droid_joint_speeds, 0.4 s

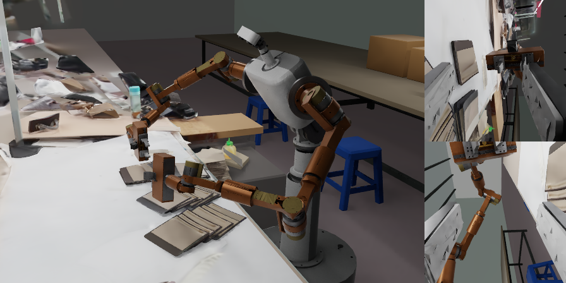R joints -13 47 35 -81 154 46 -10, 732 -75 218, -6 100 -5, -1 -5 -100, 41. L joints 9 46 -40 -88 -130 31 -11, 771 148 225, 20 -97 -15, -12 -18 98, 36. Base. Head -8 57. Camera 1064 1570 862, -33 -88 -34, -94 35 0

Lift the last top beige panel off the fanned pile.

[0.00, 0.00, 0.00, 0.00, 0.00, 0.00, 0.00, 0.50, 0.51, -0.31, -0.29, -0.14, 0.75, 0.19, -0.75, 0.58, 0.000, 0.000, -0.010, 0.00, 0.00]
